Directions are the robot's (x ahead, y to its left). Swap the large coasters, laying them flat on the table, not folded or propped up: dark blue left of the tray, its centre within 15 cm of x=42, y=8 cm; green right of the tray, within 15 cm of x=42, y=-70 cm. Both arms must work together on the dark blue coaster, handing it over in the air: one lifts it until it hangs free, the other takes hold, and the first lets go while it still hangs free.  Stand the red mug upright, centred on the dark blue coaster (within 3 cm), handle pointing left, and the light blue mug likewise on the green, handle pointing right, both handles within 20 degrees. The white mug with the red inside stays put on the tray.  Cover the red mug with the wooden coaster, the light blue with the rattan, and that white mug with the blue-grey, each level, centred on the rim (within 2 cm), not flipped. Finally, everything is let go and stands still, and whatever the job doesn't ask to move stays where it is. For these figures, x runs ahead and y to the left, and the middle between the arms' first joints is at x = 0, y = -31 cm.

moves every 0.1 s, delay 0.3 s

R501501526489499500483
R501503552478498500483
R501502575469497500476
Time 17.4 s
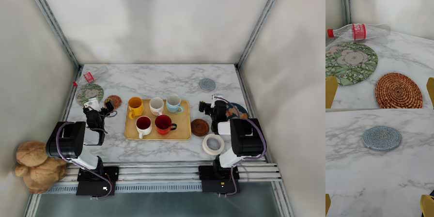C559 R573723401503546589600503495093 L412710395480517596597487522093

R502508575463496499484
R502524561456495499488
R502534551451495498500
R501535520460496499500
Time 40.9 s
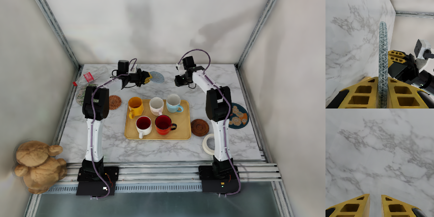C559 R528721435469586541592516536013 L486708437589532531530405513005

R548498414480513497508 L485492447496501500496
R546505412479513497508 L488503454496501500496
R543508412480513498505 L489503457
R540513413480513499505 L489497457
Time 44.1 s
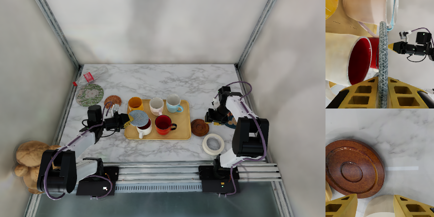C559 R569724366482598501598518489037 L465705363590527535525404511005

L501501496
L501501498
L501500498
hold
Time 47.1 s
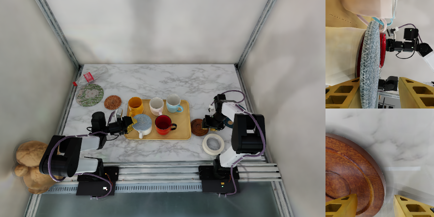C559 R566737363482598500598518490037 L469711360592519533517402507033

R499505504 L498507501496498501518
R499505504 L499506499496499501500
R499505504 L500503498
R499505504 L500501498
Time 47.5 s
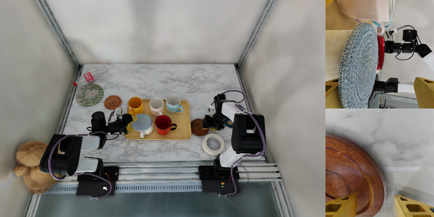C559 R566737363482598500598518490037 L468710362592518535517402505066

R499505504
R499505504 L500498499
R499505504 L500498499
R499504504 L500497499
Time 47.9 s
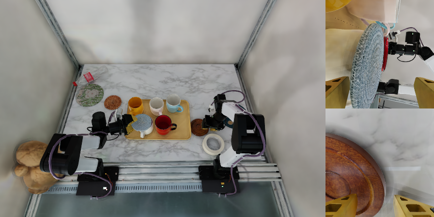C559 R566737363482598500598518490037 L468712362591520536518402509066

R499505504 L489497495
R499504504 L478498491
R499505504 L468495486
R499505504 L465494481501503500500
R499505504 L479496481500506499500
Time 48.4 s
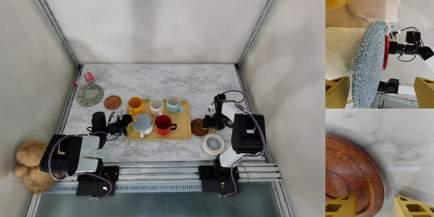C559 R566737363482598500598518490037 L467712361591520536518402509066

R499505504 L493495485500507498500
R499505504 L502496489500507497500
R499505504 L502494494501505497500
R499504504 L501492498502504498500
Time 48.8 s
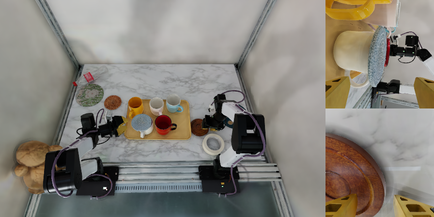C559 R566737363482598500598518490037 L456712359589522540520402509066

R499505504 L501491499503504498500
R499505504 L501491501503503499500
R499504504 L500494502
R499505504 L500497501
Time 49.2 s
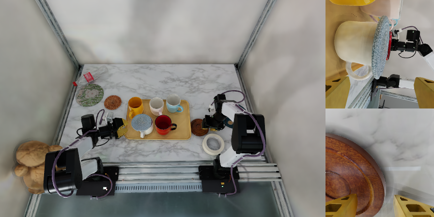C559 R566737363482598500598518490037 L457712356591522536519402510066

R499505504
R499505504
R499505504
R499505504
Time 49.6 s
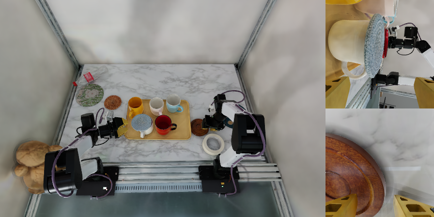C559 R566737363482598500598518490037 L457710356592520534519402507066

R499505504
R499505504
R499502504 L488504517498501513500
R499500504 L477507532497502526500
R499500504501501499492 L468511544497503538500
R499500504501501499492 L466526535493504545500
R499500504501501499484 L465533525490505547494
R502500504501501498484 L463534525489505549494
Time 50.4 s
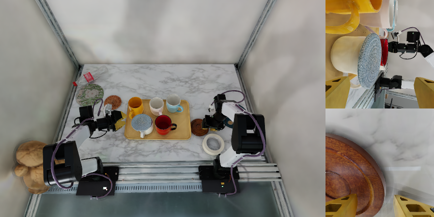C559 R566737363481598500598519490036 L453706367589529534530405504066

R502501504501501498484 L462533526491505550495
R500502502501501499488 L461532528493505551500
R499497502500501500489 L458536528495504551500
R499493501500500500493 L456540530496504551500
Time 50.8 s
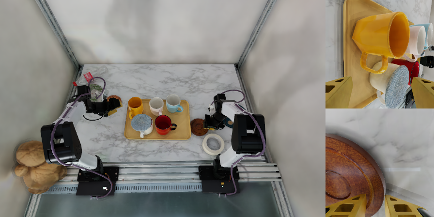C559 R566736364482598500598518490018 L443708383570564533567426504061

R499483501500500500493 L455543531499503552500
R499474502501500500493 L454543534501503552500
R499475502 L463532523501502539500
R498479499 L472517518503500526500
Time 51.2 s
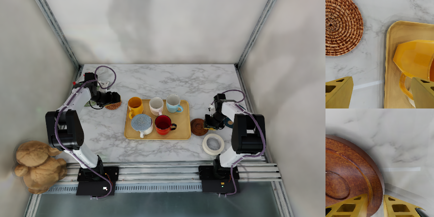C559 R566736364482598501598518489016 L433715395536588530592462500060

R497482497500499501490 L480505513504499516500
R497483498501499501494 L487501511504499511500
R497483499501499501494 L491502509503500508500
R497483500502499501494 L493502508503500507500
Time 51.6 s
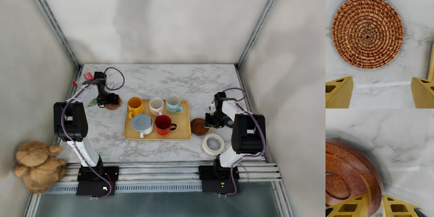C559 R567734365483599500598517488014 L426724399508596526600492497060

R497485501 L496503507502500505500
R497489501 L498503505501500504500
R496495501501499502493 L499503502
R500500500499500500495
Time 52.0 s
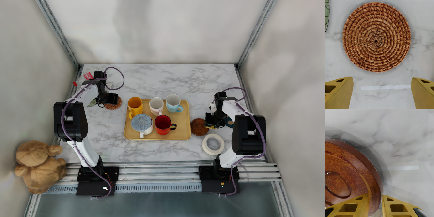C559 R567732364484599500598516488010 L424724401503596529600497497060

R502502500
R500500500500500500500 L500500500
hold
hold
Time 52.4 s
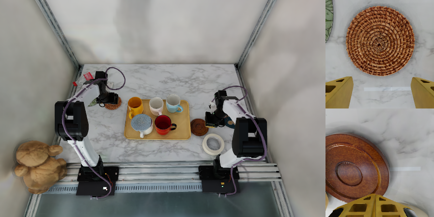C559 R565730364482598501598518489000 L423724402500596529600501497060

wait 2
R501500500500500500540 L500501499
R501500500500500500540 L500501498
R499509503500498499525 L500501498
R498517505500495498500 L500501498
R499520505500496498500 L500501498
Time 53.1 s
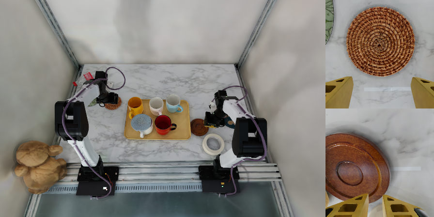C559 R565730364481598501598519489027 L423724402500596530600501497060

R501523505500497498500 L500501498
R503521503 L500501498
R503520502 L500501498
R503519501 L500501498
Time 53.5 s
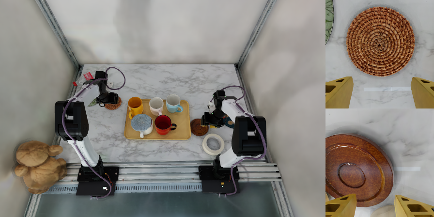C559 R564731365481598500598519491039 L423724402500596530600501497060

R503519501 L500501498
R503519500 L500501498
R503519500 L500501498
R503518500 L500501498
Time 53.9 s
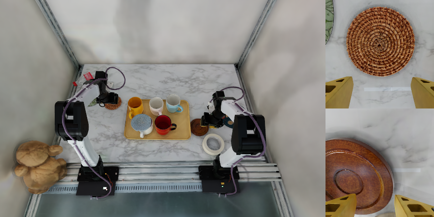C559 R564733366481598501598519491039 L423724402500596530600501497060

R503516499 L500501498
R503514499 L500501498
R503513499 L500501498
R503513499
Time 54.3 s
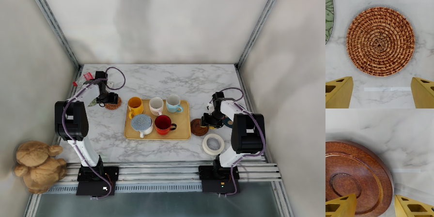C559 R564735366481598501598519491039 L423724402500596530600501497060

R503513499
R502511498
R502506500
R502505499
